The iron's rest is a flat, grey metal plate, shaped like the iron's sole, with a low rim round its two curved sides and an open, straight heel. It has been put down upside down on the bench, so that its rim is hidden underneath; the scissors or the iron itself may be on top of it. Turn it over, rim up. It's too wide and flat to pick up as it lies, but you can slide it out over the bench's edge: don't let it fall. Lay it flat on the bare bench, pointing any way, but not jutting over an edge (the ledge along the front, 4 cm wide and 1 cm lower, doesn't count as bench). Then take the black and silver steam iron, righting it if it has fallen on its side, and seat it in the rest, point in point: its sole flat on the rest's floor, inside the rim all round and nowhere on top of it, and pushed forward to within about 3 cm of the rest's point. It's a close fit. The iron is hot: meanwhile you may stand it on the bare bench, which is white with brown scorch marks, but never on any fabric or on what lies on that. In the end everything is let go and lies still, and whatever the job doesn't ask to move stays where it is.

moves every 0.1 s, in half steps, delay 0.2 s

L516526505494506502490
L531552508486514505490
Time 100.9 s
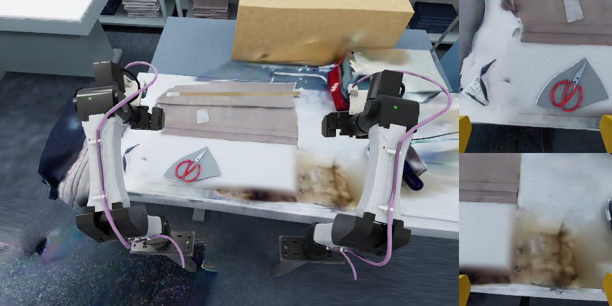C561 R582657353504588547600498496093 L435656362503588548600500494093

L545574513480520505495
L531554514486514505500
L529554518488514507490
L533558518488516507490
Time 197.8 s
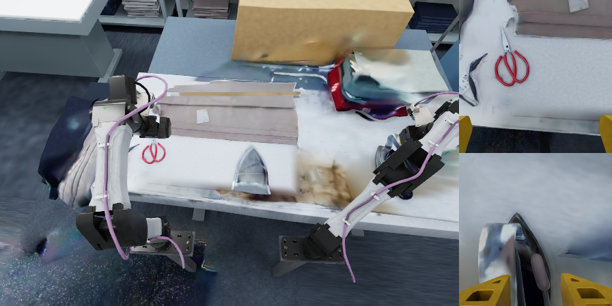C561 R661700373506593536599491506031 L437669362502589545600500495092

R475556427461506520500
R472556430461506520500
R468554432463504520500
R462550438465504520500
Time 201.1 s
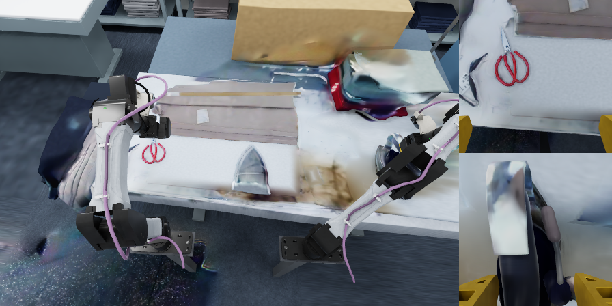C561 R659700361499597525600499505051 L437669362502589545600500495092

R475440488514498499505
R473436490514498499500
R471438488514498499500
R471436490514498499500
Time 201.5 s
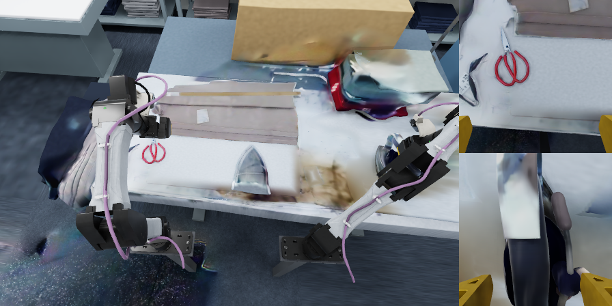C561 R658700359497597523600502505060 L437669362502589545600500495092

R473438490514498499500
R478440495514498497500
R480442499514498497500
R480442501514500497500
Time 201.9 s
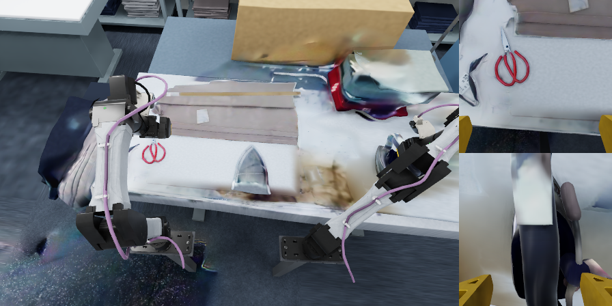C561 R656699356495597523600503506060 L437669362502589545600500495092

R482442501514500497500
R482442503514500497500
R482442503514500497500
R486446503514500495500
R490458501510500495500
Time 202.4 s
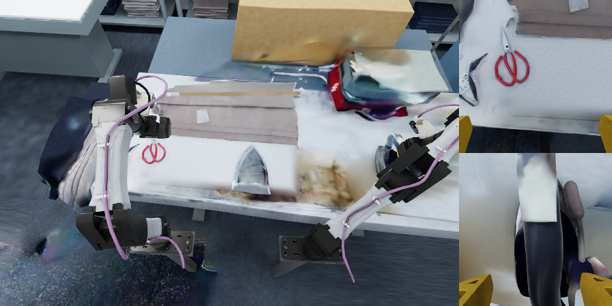C561 R655698356495597524600504506060 L437669362502589545600500495092

R494478500506500498500
hold
R502510500
R502510500
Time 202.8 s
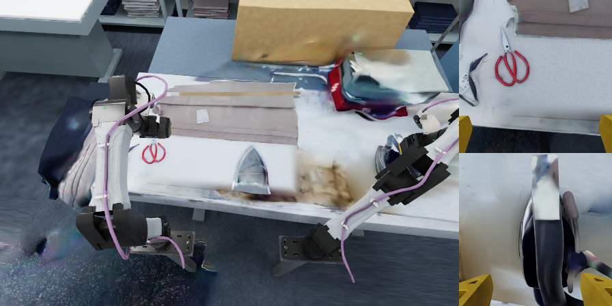C561 R653691356497596529600501507060 L437669362502589545600500495092

R504508500
R502508502
R502508502
R502508502
R504508502
R504506502
R504506502
R514522499500492500500
R524538498500484498500
R528556498500482498500
R526568500502484498500
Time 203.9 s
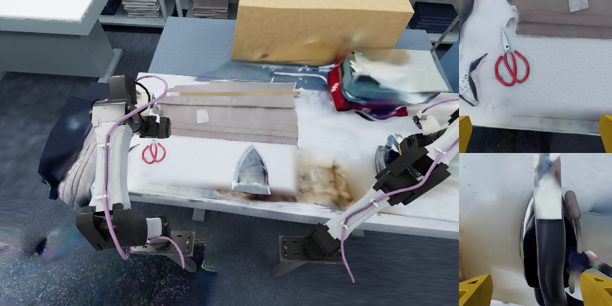C561 R653692356496596529600502508060 L437669362502589545600500495092

R518572505502488498500
R515570511504492496500
R515560515506494496500
R517548515508496494500
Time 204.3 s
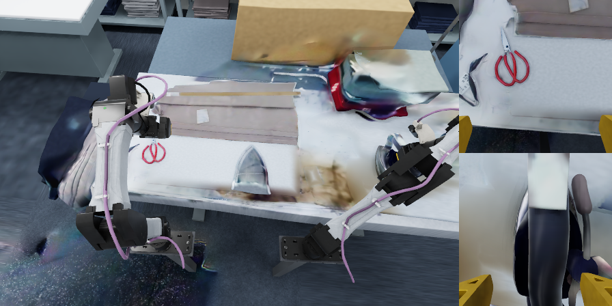C561 R655700354493596526599504513060 L437669362502589545600500495092

R517526515508496494500
R515514513506498494500
R513506511506498496460
R511506509506498496460
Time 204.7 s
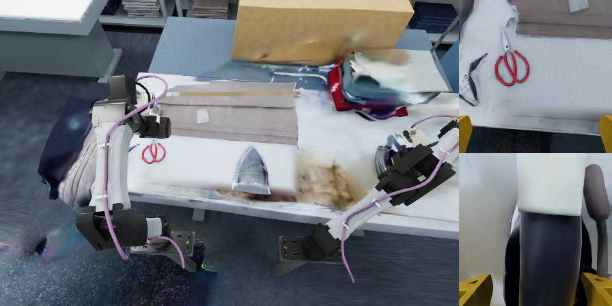C561 R655708354493596527599504515060 L437669362502589545600500495092

R509506509504498498460
R500508506502498500472
R500508506502498500472
R498508506502498500472
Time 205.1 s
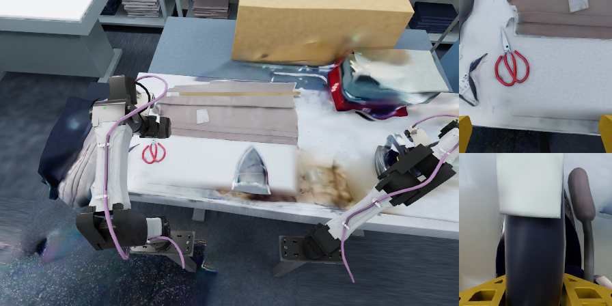C561 R657708355495596528599501515028 L437669362502589545600500495092

R498462504
R498416504
R500418506
R498420504
R494422502506498494490
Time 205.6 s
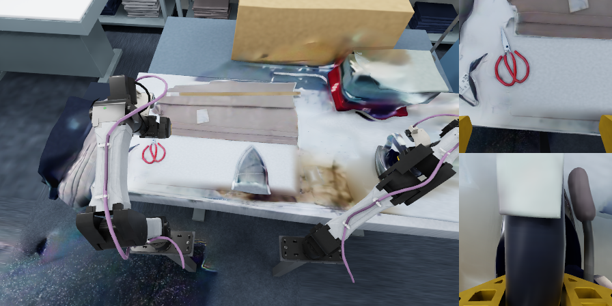C561 R657708355494596527599502515029 L437669362502589545600500495092

R494424502508498494490
R494424502508500494490
R494424502507500492490
R496424504507500492490
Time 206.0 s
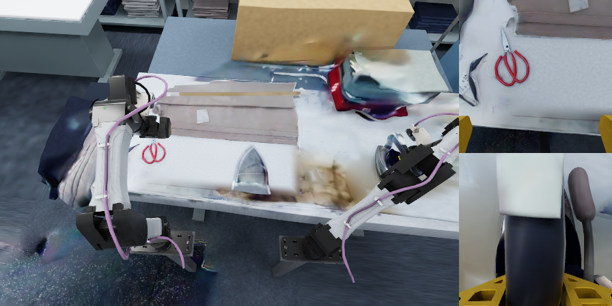C561 R658708355491596526599505516029 L437669362502589545600500495092

R503428508509500489490
R511432513513500485490
R517446517513502483490
R515458515513502485490
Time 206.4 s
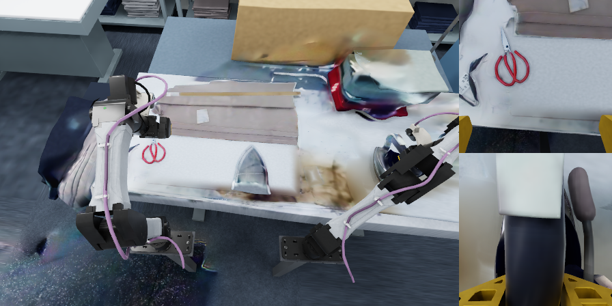C561 R655705353487597523598509516029 L437669362502589545600500495092

R511462513511502487490
R511462511511500487490
R509464509509500489490
R508472507507500492490
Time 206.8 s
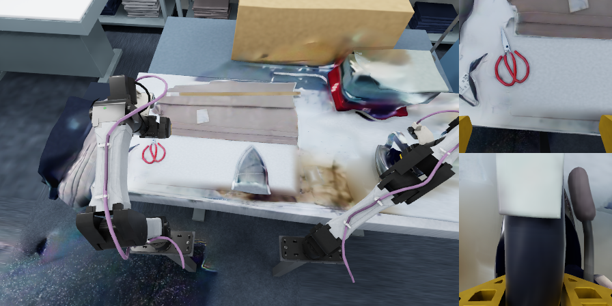C561 R656703354489596524598507516029 L437669362502589545600500495092

R506486508506500496490
R504498508
R504506506
R504506506
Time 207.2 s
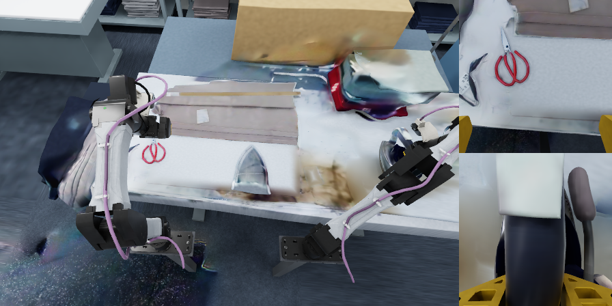C561 R656698354493596527599502516029 L437669362502589545600500495092

R504506506
R504506506
R504508504
R504510502
R502510502
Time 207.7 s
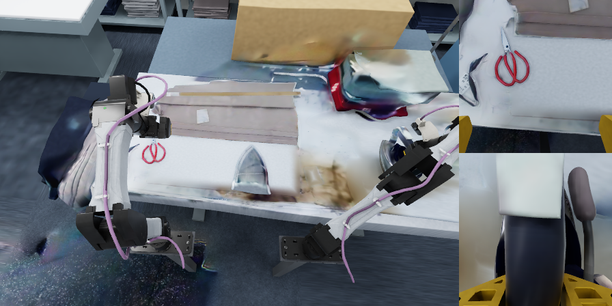C561 R656698354494596528599502516029 L437669362502589545600500495092

R502510502
R500510500
R502510500
R472510498
R442508496498502500490
R413508491
